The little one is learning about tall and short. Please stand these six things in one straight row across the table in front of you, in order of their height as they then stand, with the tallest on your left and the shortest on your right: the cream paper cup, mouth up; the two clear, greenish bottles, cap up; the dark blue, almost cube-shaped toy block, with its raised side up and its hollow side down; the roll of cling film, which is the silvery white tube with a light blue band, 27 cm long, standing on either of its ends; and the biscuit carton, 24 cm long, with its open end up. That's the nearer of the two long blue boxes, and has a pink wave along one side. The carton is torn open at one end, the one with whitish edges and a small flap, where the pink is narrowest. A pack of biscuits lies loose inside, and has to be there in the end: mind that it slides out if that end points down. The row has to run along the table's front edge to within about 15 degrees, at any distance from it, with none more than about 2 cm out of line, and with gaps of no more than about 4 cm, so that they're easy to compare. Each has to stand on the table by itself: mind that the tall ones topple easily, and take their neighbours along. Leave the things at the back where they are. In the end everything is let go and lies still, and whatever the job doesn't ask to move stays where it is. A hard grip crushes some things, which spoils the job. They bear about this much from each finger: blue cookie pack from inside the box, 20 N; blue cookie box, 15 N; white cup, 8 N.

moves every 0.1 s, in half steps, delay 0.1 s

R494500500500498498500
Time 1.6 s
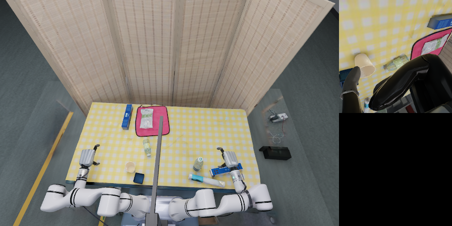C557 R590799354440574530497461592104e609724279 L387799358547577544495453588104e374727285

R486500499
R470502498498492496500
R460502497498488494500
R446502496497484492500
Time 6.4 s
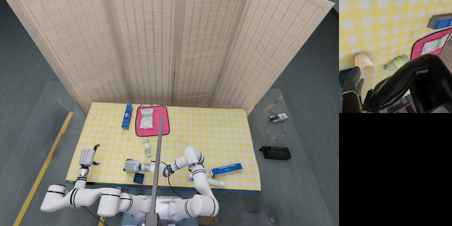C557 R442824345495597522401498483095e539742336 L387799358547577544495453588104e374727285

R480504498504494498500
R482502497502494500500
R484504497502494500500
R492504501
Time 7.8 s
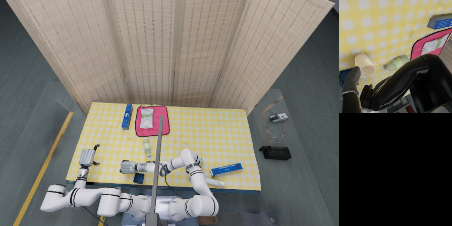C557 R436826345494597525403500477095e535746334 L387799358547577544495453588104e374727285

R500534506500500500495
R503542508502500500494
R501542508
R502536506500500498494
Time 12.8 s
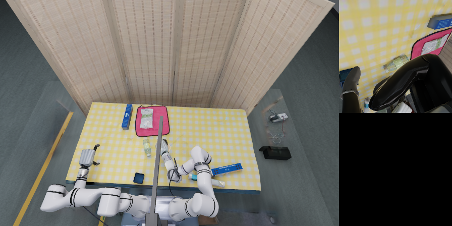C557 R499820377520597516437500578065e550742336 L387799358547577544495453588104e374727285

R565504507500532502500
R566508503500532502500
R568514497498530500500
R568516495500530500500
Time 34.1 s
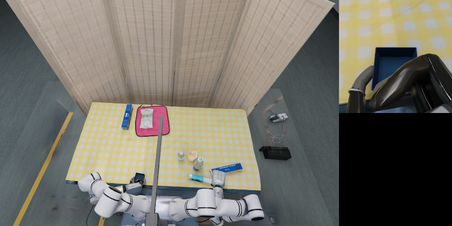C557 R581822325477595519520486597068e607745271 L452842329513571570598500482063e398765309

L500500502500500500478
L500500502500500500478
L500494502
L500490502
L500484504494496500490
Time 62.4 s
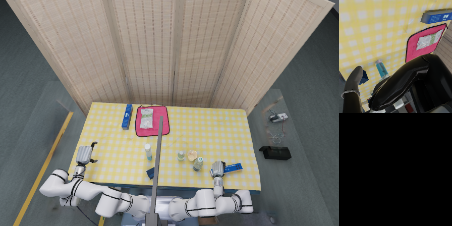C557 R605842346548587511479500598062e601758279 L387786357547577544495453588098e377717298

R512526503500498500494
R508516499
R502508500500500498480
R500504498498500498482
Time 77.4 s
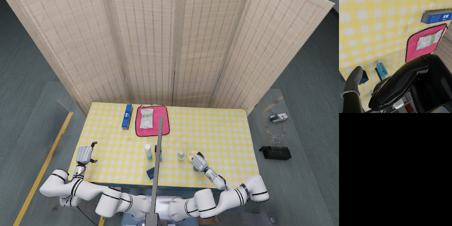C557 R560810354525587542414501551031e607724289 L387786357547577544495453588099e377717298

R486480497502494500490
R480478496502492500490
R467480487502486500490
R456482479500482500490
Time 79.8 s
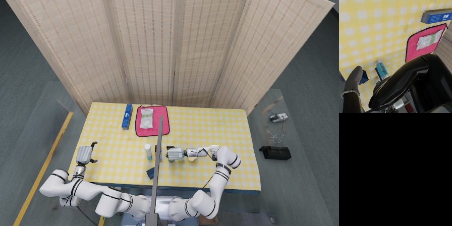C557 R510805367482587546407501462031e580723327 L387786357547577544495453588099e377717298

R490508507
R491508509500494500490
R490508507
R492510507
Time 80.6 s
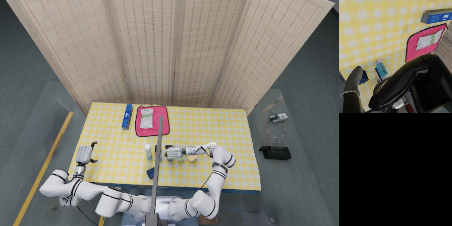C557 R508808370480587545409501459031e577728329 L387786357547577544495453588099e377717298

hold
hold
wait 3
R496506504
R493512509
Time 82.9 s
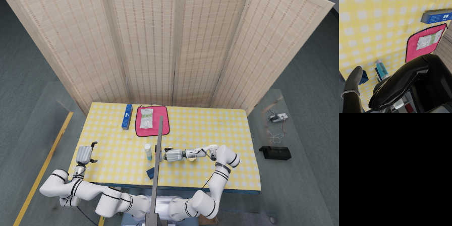C557 R506803362479587545410500457051e579721328 L387786357547577544495453588099e377717298

R471534460500498500509
R464540455500498500510
R464540455498498502508
R464540455498500502510
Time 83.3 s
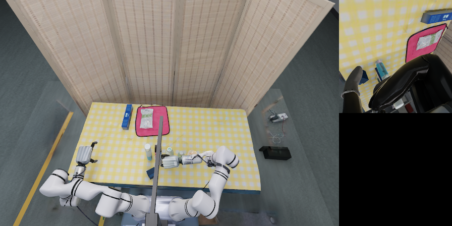C557 R500810353478586545411501455061e579725328 L387786357547577544495453588099e377717298

R467540456498500500508
R464540455498498500510
R465540457498498500508
R464540455498498502507
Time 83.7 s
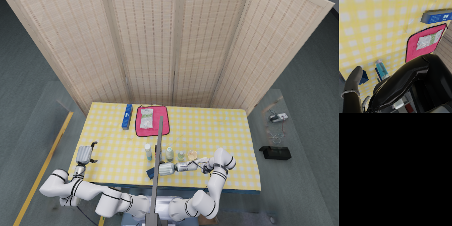C557 R493818344478587545411501454070e578733328 L387786357547577544495453588099e377717298

R467538456498498502505e501552490
R480522473
R482518479
R480522479
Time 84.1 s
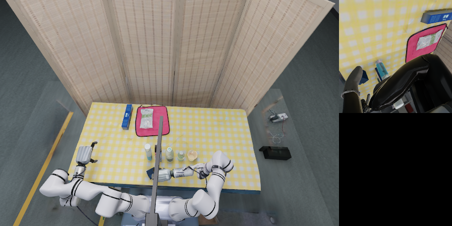C557 R487825337476587544412500452073e578742327 L387786357547577544495453588099e377717298

R480522473
R487512487
R489510489500500500500
R489510491
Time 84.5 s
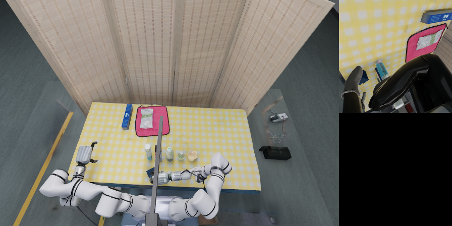C557 R484829332476587543412500452073e577747326 L387786357547577544495453588099e377717298

R489510491
R491508493
R494508494
R496506498
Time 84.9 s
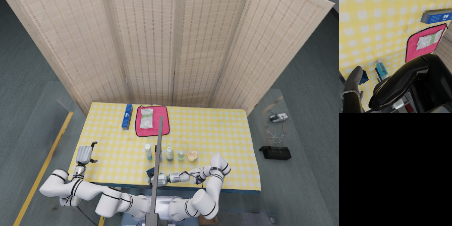C557 R482831330476587543413500451073e576749325 L387786357547577544495453588099e377717298

R496506498
R494506496
R496506498500500500500
hold
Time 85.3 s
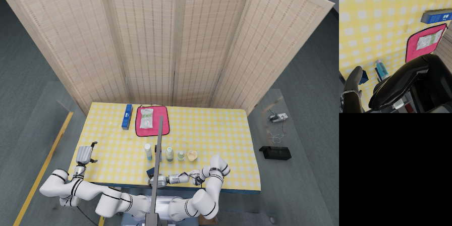C557 R481832328476587543413500451073e576751325 L387786357547577544495453588099e377717298

hold
hold
hold
R498506504
R494514506
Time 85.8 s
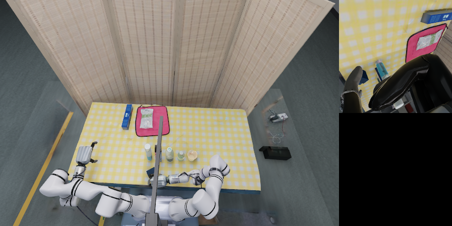C557 R481832329476587543413500452073e575752325 L387786357547577544495453588100e377717298

R491528513
R489538519
R490540521502498500496
R489538519
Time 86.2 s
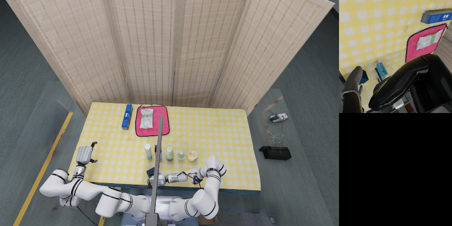C557 R479839332476587543412500452073e571755325 L387786357547577544495453588100e377717298

R491526513500500500495
R494516506
R496506502500500502460
R500502502500500500461
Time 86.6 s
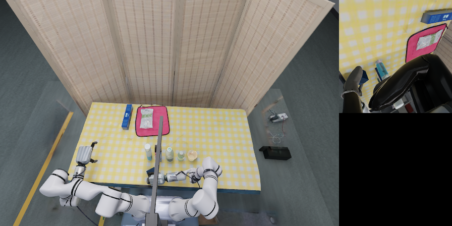C557 R478843334476587543413500451063e567759325 L387786357547577544495453588100e377717298

R500500500500500500479
R500500500500500500479
R502500502500500500479
R502494502
R502488500
R506476498498504498490
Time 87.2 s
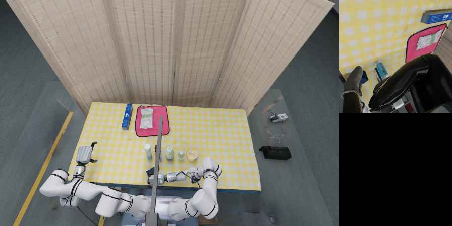C557 R478843334476587543413500451055e568759325 L387786357547577544495453588100e377717298

R510464495496508498490
R519452488492514497490
R527448484490520495490
R533444479486524495490
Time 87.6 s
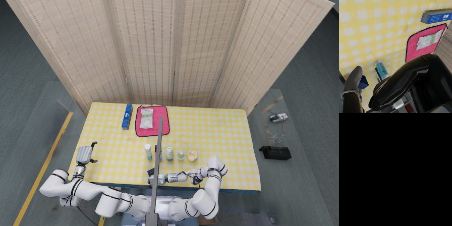C557 R481835331481589541410500457055e575753324 L387786357547577544495453588100e377717298

R536446475481524493490
R538448477481526493490
R538450479482526495490
R545460486478528498490
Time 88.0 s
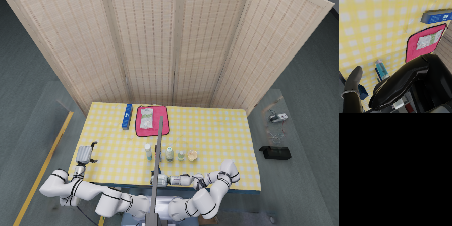C557 R488824326491594534404501473055e590749314 L387786357547577544495453588100e377717298

R550468496478530498490
R555480508480532496490e551508402
R557486516476532498490e537502413
R560492521476534502490e525470458
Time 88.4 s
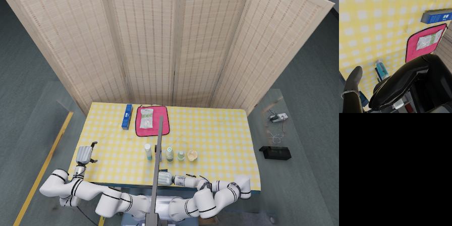C557 R498819326499598519400500494055e601750295 L387786357547577544495453588100e377717298

R565494531482532499490e521456480
R566498523472534502490
R564496527478532504490
R564496525480532506490e511434511
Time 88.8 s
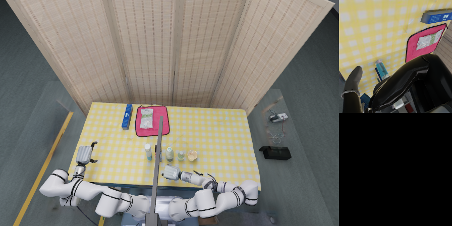C557 R510818331501600502401500517055e605745287 L387786357547577544495453588100e377717298

R564498525479532508490e506402554
R562496525477534510490e504368598
R574500528469542510490e501352610
R587502533467548511490e497350611
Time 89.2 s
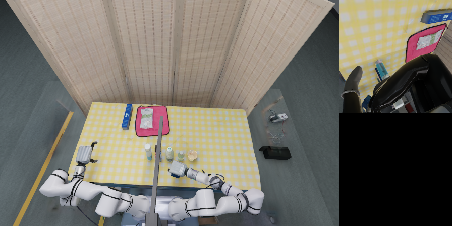C557 R520817335496600492405498532055e607743278 L387786357547577544495453588100e377717298

R591500535465550513490e491350611
R591498535467550517490e485354614
R593496537469552520490e481362612
R600494546471556520490e476376602
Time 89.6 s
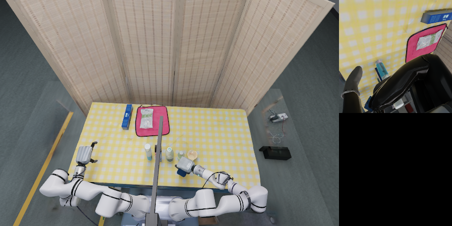C557 R530817337486596477413499550055e608732281 L387786357547577544495453588100e377717298

R620494567475562518490e476398580
R632498574481562512490e481434544
R596498545487540511490
R560496523487528517490
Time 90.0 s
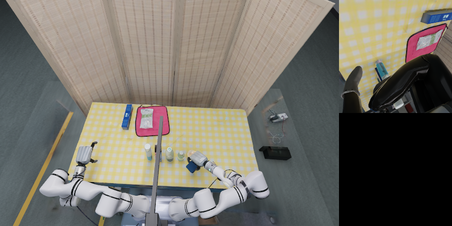C557 R548816346463588470437500577055e606718292 L387786357547577544495453588100e377717298

R566498527489530515490
R566498527491530515490
R566498525491532517490
R562502523491532519490
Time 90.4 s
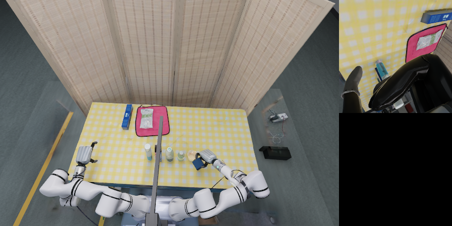C557 R561815351445579473455500590055e606718292 L387786357547577544495453588100e377717298

R558504524494530521490
R550514528495528518490
R543524533495528518490
R525536536495528518490
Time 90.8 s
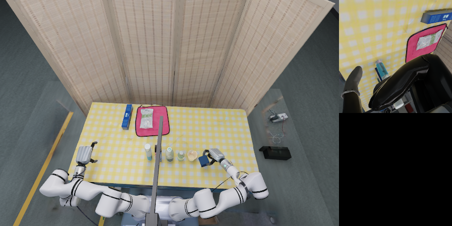C557 R572817357429569483476500597055e606723292 L387786357547577544495453588100e377717298

R517546539497526516490
R507550544497526518490
R507550544499524518490
R504530528501514512490
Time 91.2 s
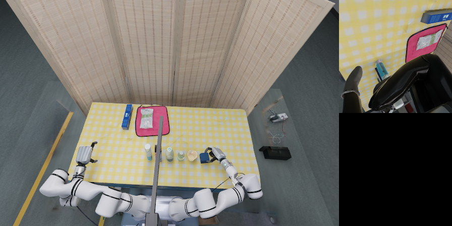C557 R575826366419559496495500600055e606735293 L387786357547577544495453588100e377717298

R504528522501510508490
R504530524501512508490
R500532520501510508490
R499518516502508506490
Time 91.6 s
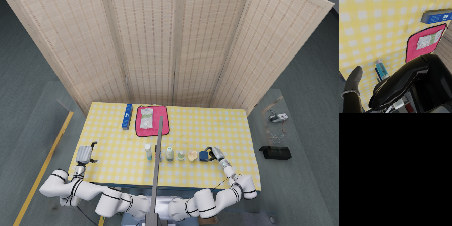C557 R576833370415553503504501600055e603744295 L387786357547577544495453588100e377717298

R501514512
R501514510500504504490
R501516508500504502490
R498516506500504502490
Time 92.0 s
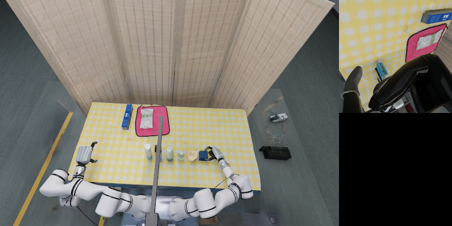C557 R576836372414551506507500600055e601749295 L387786357547577544495453588100e377717298

R500512506
R502512506
R500512504
R498510500
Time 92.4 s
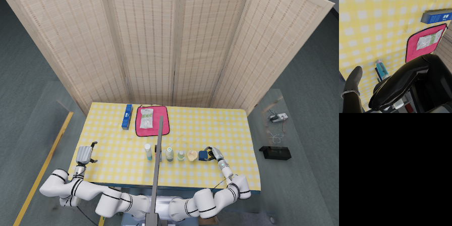C557 R577839373414550508509500600055e600752296 L387786357547577544495453588100e377717298

R498504500
hold
hold
hold
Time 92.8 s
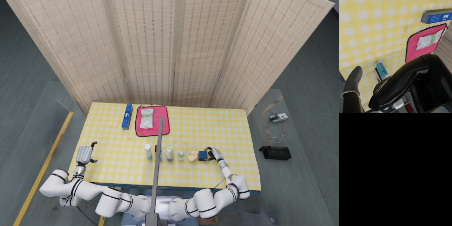C557 R576840373414550508509500600055e599754296 L387786357547577544495453588100e377717298

R500506498
R500514496
R500510496500500500529
R500504498500500500529
R502500500500502500518
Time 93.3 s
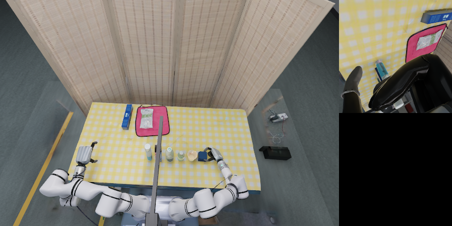C557 R576842373414550507509500600064e599755296 L387786357547577544495453588100e377717298

R502502498500502500505
hold
hold
hold
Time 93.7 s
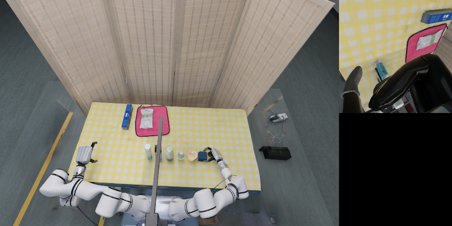C557 R576842372414550508509500600073e599755296 L387786357547577544495453588100e377717298

R508496499
R512492499
R526484498
R538478495
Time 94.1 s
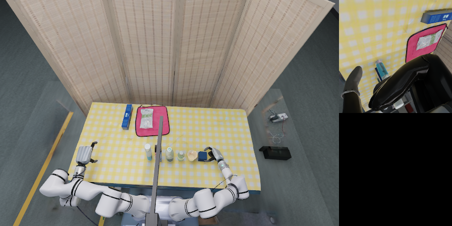C557 R577840373413549508510500600073e599754295 L387786357547577544495453588100e377717298

R548468494500498498508
R550460494500498498508
R550452494500500496514
R546446494500500498512
